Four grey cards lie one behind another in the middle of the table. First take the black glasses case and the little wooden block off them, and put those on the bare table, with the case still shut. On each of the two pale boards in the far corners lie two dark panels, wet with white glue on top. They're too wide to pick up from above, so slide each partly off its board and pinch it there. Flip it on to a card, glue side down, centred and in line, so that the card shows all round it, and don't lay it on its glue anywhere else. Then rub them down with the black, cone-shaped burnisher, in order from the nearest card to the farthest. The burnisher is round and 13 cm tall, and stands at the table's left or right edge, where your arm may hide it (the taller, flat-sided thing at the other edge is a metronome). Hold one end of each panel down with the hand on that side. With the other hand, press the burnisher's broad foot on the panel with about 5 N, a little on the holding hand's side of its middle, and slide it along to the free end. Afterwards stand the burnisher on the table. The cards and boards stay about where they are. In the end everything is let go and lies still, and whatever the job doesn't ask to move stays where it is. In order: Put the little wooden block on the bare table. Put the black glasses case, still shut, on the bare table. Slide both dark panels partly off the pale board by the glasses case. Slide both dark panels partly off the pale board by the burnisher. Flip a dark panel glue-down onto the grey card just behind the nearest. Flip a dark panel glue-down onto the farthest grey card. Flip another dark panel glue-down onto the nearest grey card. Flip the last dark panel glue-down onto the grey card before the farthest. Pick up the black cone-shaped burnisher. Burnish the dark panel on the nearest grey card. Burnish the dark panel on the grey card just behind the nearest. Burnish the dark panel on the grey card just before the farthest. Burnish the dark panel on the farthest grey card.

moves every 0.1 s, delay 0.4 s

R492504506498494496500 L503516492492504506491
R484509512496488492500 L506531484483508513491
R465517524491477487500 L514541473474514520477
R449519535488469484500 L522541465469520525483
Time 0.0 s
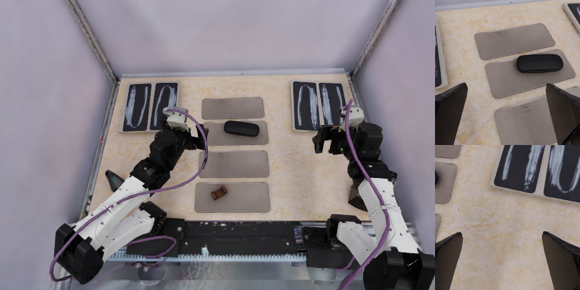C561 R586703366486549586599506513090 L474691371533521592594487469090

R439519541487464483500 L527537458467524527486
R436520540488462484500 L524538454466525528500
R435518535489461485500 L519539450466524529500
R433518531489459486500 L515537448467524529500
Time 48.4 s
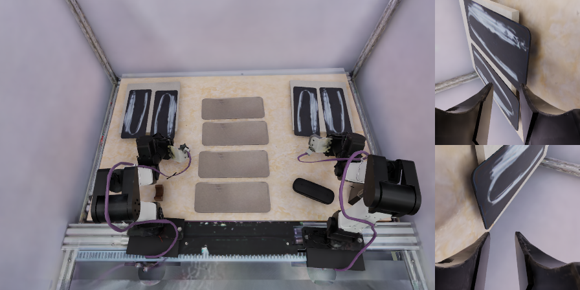C561 R617734383513548587506412548029 L434734385519550584501586449029

R501497500
hold
R501501499
hold
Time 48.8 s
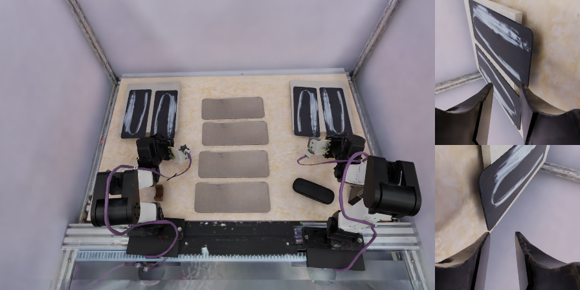C561 R616733383510547587504412547029 L435733384519548585500587451029

hold
R501500502502500499500 L499498503504499500500
R502500505505500499500 L499495505508499500500
R502511505504500499500 L500506504506499500500
R502525503 L500519502503499499500
R500529502499500500500 L500524502500499499500
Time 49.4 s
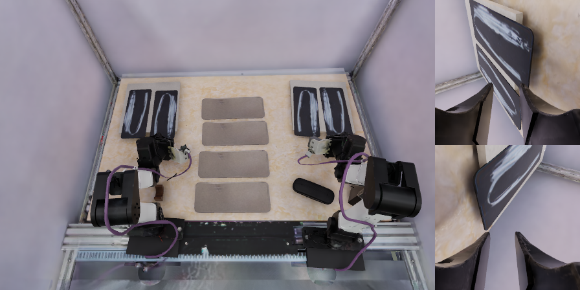C561 R616733383510547588504412547029 L435732384520548586500587451029

R500524502499500500500 L499522503500499499500
R500513505 L499513505501499500500
R500511505501500500500 L499510505501499500500
R500510504 L499508503
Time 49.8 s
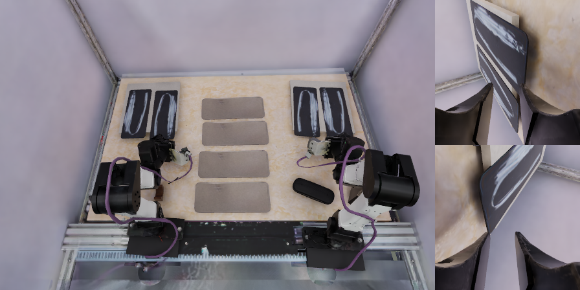C561 R616738383511545588504411545029 L435737384520546587500588453029

R500508503499500500500 L498507502499499500500
R500504503 L498505501
R500504502 L499504500
R501504502 L499504500
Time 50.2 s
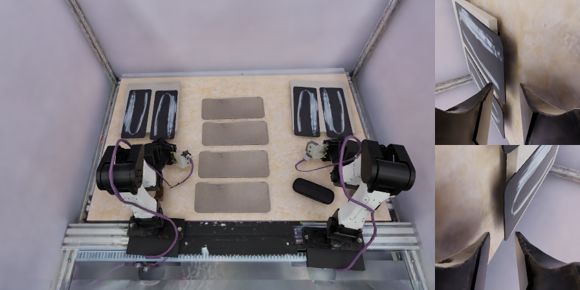C561 R616743383511547588504412546029 L435743384520547586501588452029

R501504502 L499504500
R500505503 L498504502
R500505505 L498504503
R500507510 L499506508
R502505515499501500500 L499508513
R503502521 L498507520
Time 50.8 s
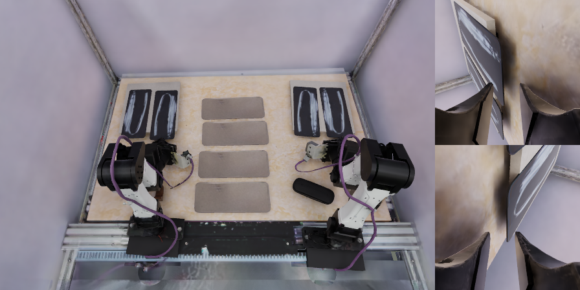C561 R616744383511546588504411546029 L435743385520547586501588452029

R502503523 L498503525
R501504520 L499504522
R499506517 L499504520
R498505510497501501494 L499504513498499500494
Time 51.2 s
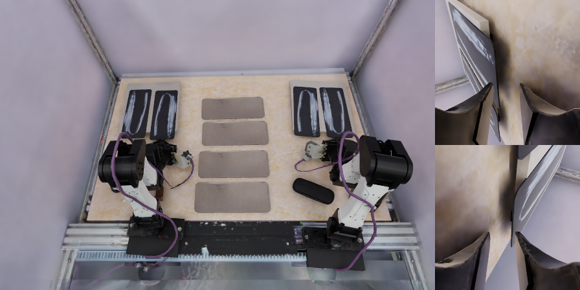C561 R617745386511547588504412547029 L435745387519548586501587451029

R498505506497501501494 L499504508497499500494
R499503502497501501483 L499503504496499500484
R499500502498501501487 L499501502496499499487
R499496503499501501486 L499496504498500499486
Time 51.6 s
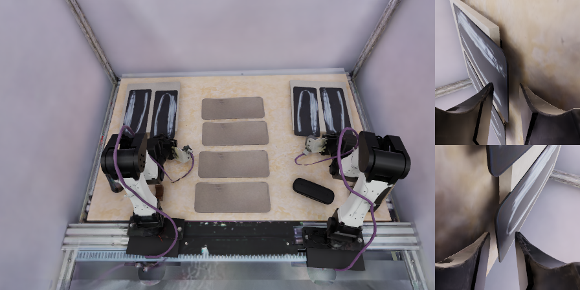C561 R617745392510546588503411546028 L435744393519546587501588453027

R499494503499502501494 L499495503498500499493
R500489503501502500489 L499493503500500499489
R500486503502502501490 L500493503500500499490
R499476503505501501491 L500483502503500499491
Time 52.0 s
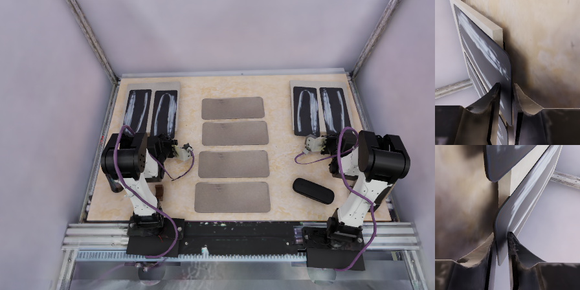C561 R617745392510547588503411546012 L435744393519547586501588452012

R498466503508501501492 L500473502506500499491
R499453503512502501492 L499458503510500500492
R499447502514502501494 L499452502512500499494
R498457500511501502500 L500463499508500499500
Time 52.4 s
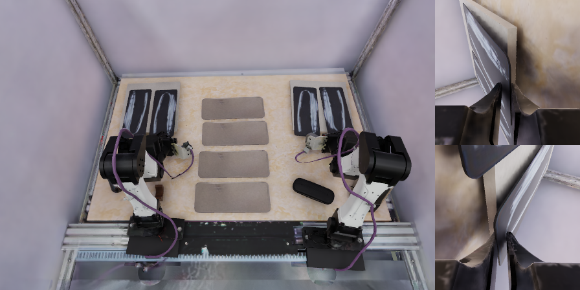C561 R618741394510543590503410543009 L435740394519543588500590456009

R498471498507501502500 L500476499504500499500
R497487497503501503500 L500489499
R497495497 L500496500
R497498497
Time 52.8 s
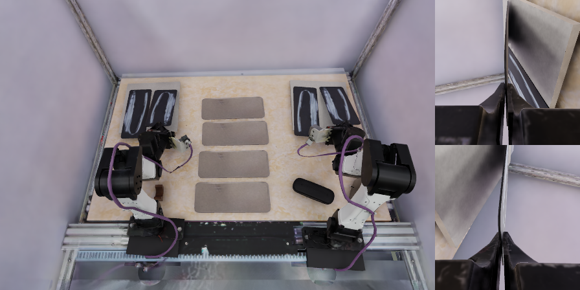C561 R618725396511528595501404529002 L435724397519528594500596471002

R497498497
R498498498 L499498501
R498497498 L500496502
R498498499 L500495502
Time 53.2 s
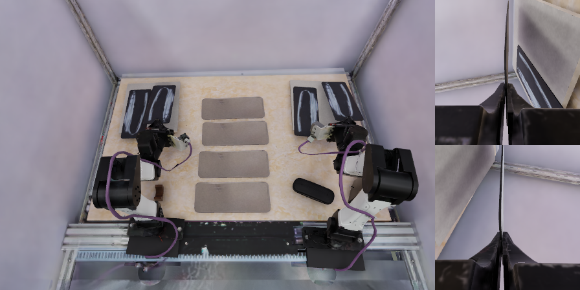C561 R618720396512524596501403525001 L435720396519526595501596473002

L500495502
L500496503
L500496503
L501497502
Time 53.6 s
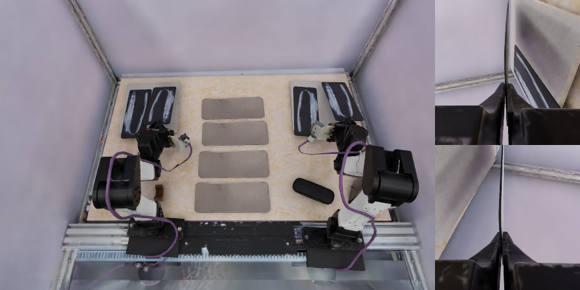C561 R618720396511524596503403524001 L435721396519527594501596472002

hold
hold
hold
hold
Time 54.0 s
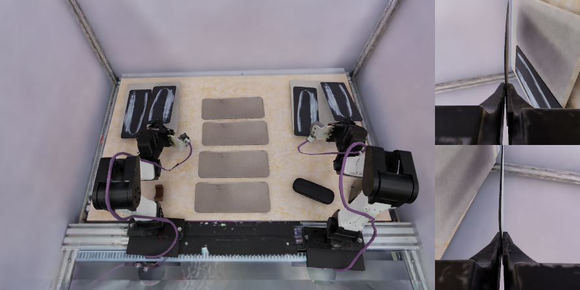C561 R617720395511525596504403524001 L435720396519527595501596473002

hold
R489511493490497512500 L509504498492503488499
R478523485481495525500 L518508496483506475499
R463499478479492540500 L526482502481509460499
R452472477481491550500 L529457508481510450499
R443457476480490556500 L529450511479509445499
R440456473478489559500 L531456511475510443499
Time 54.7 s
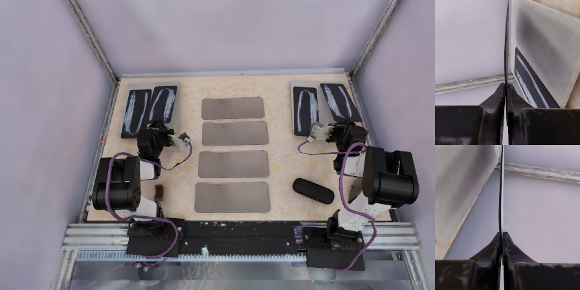C561 R617721394510528595507404528001 L436720396522528594505595470002

R440471469471489559500 L532478510468510444499
R440484466466489559500 L531491510463510445499
R441489466462490558500 L530501513458510447499
R443485466461491556500 L528503514456509449499
